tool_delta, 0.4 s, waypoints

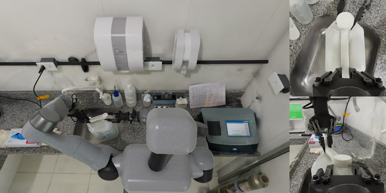R -304 1118 589, -96 26 12, 13 0 99, 43. L -419 1123 556, 30 95 8, 29 0 -96, 18. Camera 1265, -2 83 56, 100 2 0

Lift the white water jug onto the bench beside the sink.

R552498490500504500457 L511499467500500501482
